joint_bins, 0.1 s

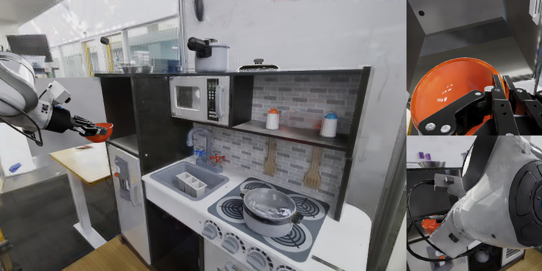R joints 12 3 22 -146 -125 138 -15, 513 227 178, 89 -6 -45, -17 -97 -20, 8. Camera 193 -469 360, 76 59 -29, 61 -79 -1

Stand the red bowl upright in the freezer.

126 138 125 140 123 131 125 0
